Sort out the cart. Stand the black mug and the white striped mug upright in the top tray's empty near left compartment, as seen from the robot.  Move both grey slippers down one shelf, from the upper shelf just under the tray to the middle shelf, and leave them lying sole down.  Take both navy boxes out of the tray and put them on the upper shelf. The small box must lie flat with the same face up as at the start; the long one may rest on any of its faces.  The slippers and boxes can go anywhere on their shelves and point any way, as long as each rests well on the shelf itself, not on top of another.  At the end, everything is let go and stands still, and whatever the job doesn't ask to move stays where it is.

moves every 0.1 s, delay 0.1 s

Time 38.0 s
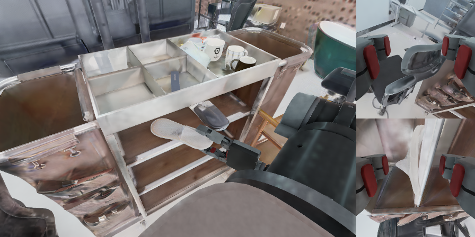C545 R526655376420509560508600495106e571618278 L355559202433535566557468575106e442564094 E455545

R498500501500500500460
R500500500500500500460
R500500500500500500460
R500501500500500500471
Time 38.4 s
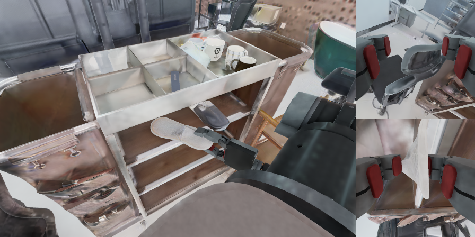C545 R525654376420509560508600495019e570618278 L355559202433535566557468575106e442564094 E455545

R500501500500500500488
R500500500500500500494
R500500500500500499495
R500501500501500499495
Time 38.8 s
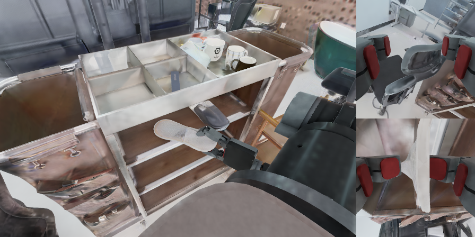C545 R525654376420509559507600495011e570618278 L355559202433535566557468575106e442564094 E455545

hold
hold
hold
hold
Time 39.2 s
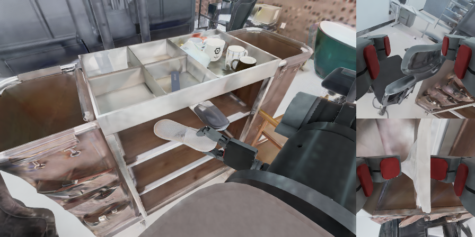C545 R525654376420508560507600495011e570618278 L355559202433535566557468575106e442564094 E455545

hold
R504490497
R507479494
R516478487
R524481482
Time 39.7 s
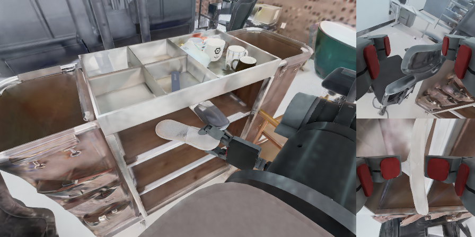C545 R527649374420509560508600496009e570617275 L355559202433535566557468575106e442564094 E455545

R532492474
R537500466
R537503458500499501498
R536506453
